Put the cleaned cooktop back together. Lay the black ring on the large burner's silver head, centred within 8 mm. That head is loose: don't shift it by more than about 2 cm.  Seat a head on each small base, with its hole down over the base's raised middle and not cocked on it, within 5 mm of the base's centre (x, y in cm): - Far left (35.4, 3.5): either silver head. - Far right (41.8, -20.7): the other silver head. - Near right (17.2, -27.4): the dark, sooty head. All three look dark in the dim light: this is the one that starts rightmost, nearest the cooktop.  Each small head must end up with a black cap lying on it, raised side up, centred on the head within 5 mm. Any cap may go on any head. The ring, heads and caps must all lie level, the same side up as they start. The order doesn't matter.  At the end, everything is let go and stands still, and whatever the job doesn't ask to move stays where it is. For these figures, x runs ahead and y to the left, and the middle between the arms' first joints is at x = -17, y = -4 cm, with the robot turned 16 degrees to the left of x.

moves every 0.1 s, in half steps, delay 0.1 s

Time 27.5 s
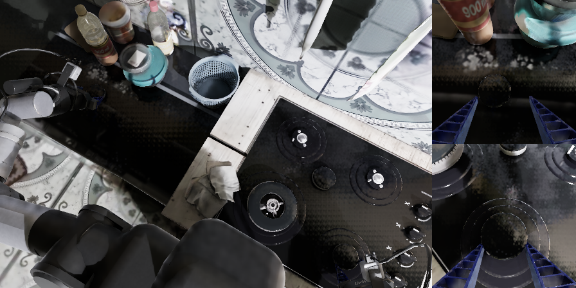C572 R590733243483576563596500526062e569683145 L392750379528577558590501456081e377675277

R502506496 L485508509
R502506496 L496502505
R502506496
R502506496
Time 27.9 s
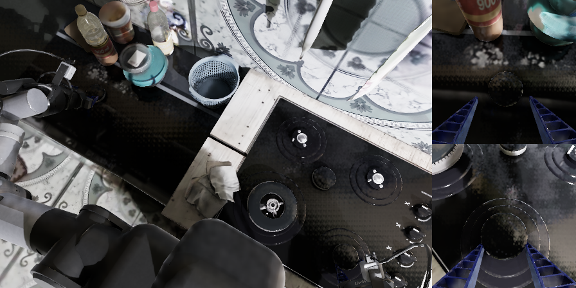C572 R590733243483576563596500526062e569683145 L388751381527576558590500457081e378678279

R502506496
R502506496
R502506496
R502506496
R502506496
R502504496498500501522 L504520500
R502504496498500501522 L508538502
R502502499500502500516 L505544501
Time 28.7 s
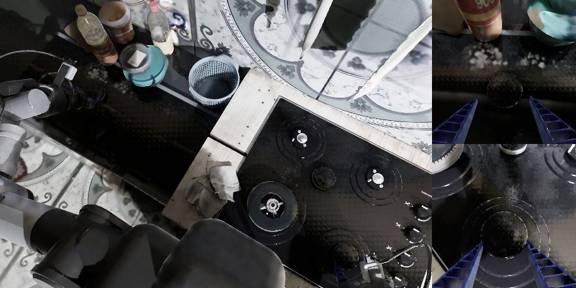C572 R590733243483576563597500526073e569683145 L389754381528576559590500457081e379679279

L502536503
R498478501 L499530503
R499458498 L499528503
R499450517 L499516503
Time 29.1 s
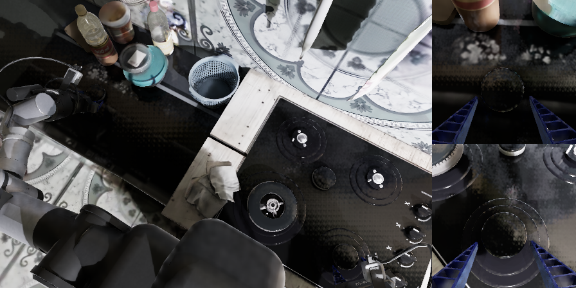C572 R590731243483576563597501525082e570682145 L390761381528576558590500457081e381684280

R497450534 L498506501
R491470573 L498498501500500500466
R485492600 L498500501500500500466
R475504618 L499498503500500500478
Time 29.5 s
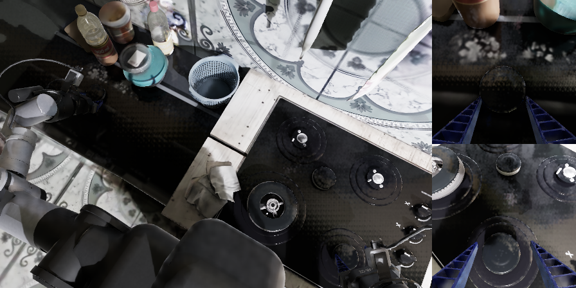C572 R589724253484576563597500524082e579679151 L390763381528576558590500457064e382685281

R478506626 L499498503500500500488
R479506627 L500498500500500500488
R480504626 L500500500500500500488
R482504614
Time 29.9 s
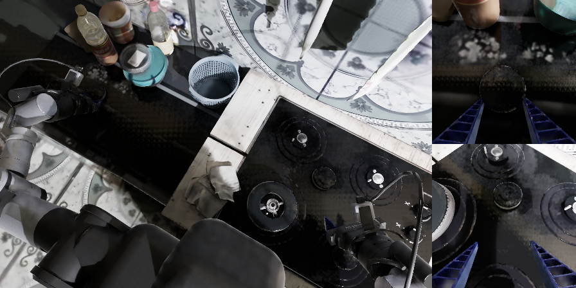C572 R585725278484576563597500525082e595676171 L390763381528576558590500457060e382685281

R484502601
R487502568
R491500547
R497502523
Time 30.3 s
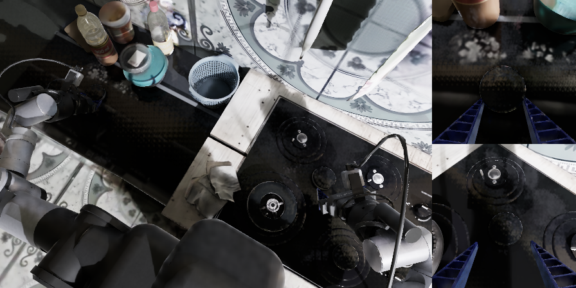C572 R582726295484576563597500526082e599680189 L390763381528577558590500457060e382685281

R498498508
hold
hold
R500518507 L504480500
R500538512 L508462498
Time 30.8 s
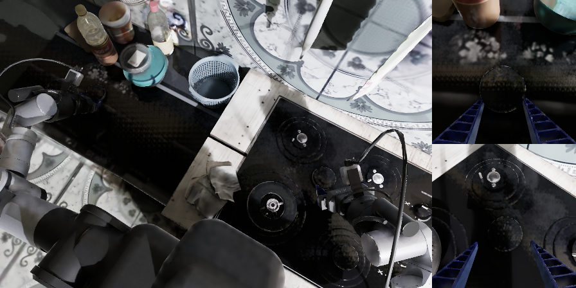C572 R582726297484576563597500526082e599681192 L390762381528577558591499457060e382684281

R498544508 L532442488501508502490
R499538503 L560436476501514502490
R501534502 L590438467501520502490
R500532500 L606444459500522500490
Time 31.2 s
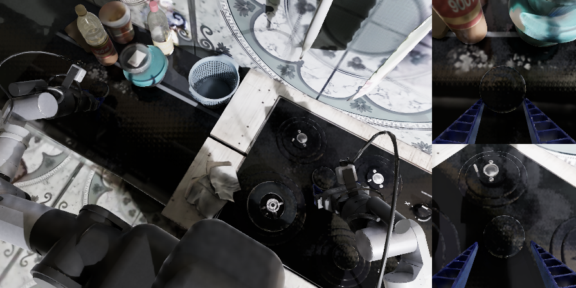C572 R582734299484576563597500526082e598685192 L399751378531576557588500452060e377677277

R499520498 L615452454500524500490
R497508499 L617456453500524500490
R501500502500500500466 L619462454500526500490
R500500500500500500466 L619464454501526502490
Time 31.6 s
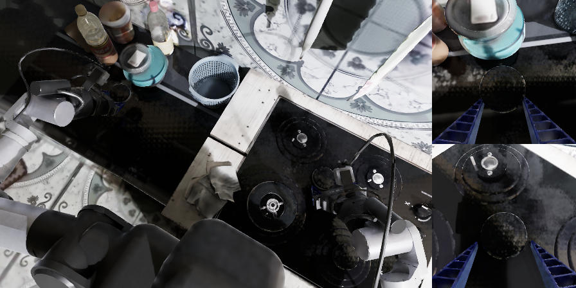C572 R582737299484576563597500526070e597686192 L425740369541576550578500437060e375668276

R500500500500500500478 L619468454500524500490
R498500501500500500487 L621470453500526500490e508494525
R498500501500500500487 L624474453500526500490e514498536
R500500500500500500487 L627474456500524500490
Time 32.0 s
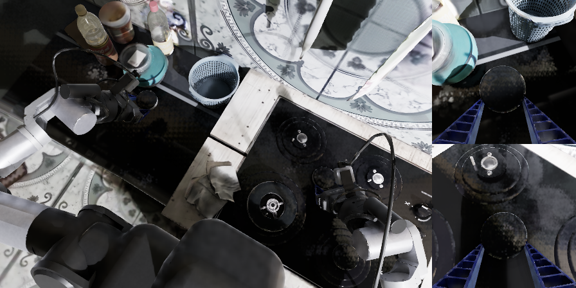C572 R582737299484576563597500525062e597686192 L448735360548577543566500425060e377665281

R502484499 L626478457500524500490
R504468500500504500490 L626480457500524500490
R521444499502514499490 L625482460500522500490
R532434495502522499490 L628478460502522499490
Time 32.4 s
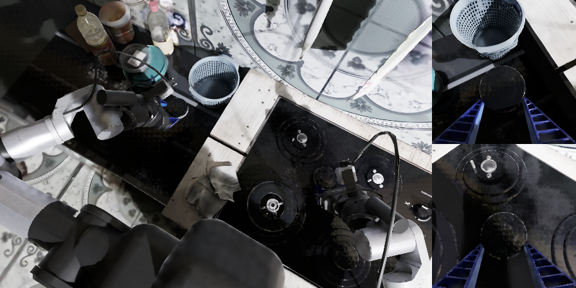C572 R583733298485577563597501522062e598684192 L470731353553577535556500417060e382664291

R557448489502528499490 L628476460502522499490
R572468484502528499490 L631474461501524497490
R578490479499528498490 L630472464501526497490
R576500480499526498490 L626472466500526500490
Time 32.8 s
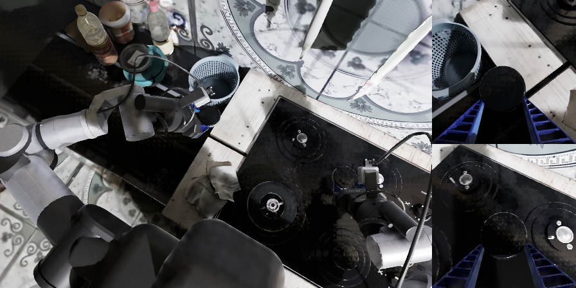C572 R594725295497576565600501504062e599680189 L496727345558577527542500409060e396673304

R556502485500518500490e496504486 L628478467500522500490
R539500491500512500490e497506490 L629486469502518499490
R519500496500506500490 L626498469500512500490
R509500499 L625502467500508500490
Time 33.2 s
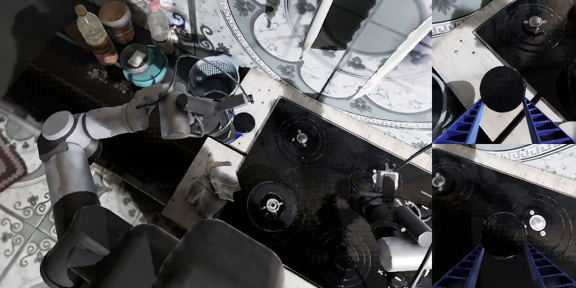C572 R604725293505577564600500492062e599679187 L521724338562577518528500404060e417681314

L611506471
L597508474
L565508484
L544504488
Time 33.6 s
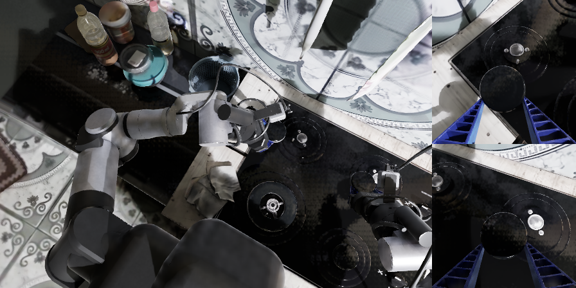C572 R604725293505577564600500492062e599679187 L543725332562577517526500403060e437685316

L520504498
L508502498
hold
hold
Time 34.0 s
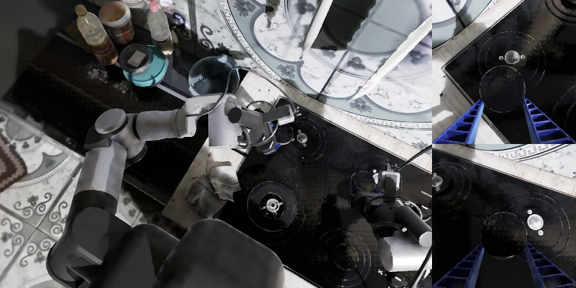C572 R605725293505577564600500492062e599680187 L546726332562577517526500403060e443685316

hold
R520504506 L523504500
R543508514 L546508498
R563514520 L570512495
R576516525 L583514499
R560520518 L564518498
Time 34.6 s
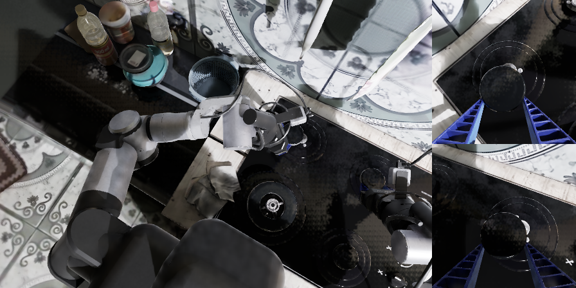C572 R616728296505577564600500492062e599680190 L559728331562577517526500403060e452686314

R538524512 L540522501
R513524506 L515524502
R502520503 L506518499
R498516501 L498516501
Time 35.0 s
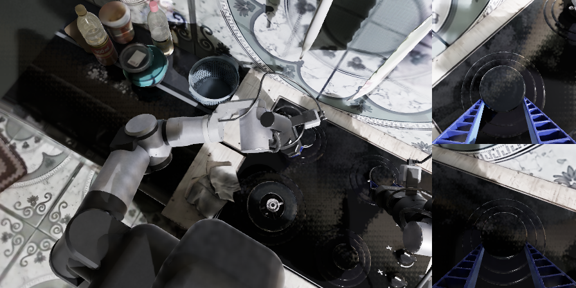C572 R621731298506576564600500491062e599681193 L564731331562576517526500403060e459686312

R499518498 L499518498
R498512497 L499512498
R496506498 L499506498
L499504498
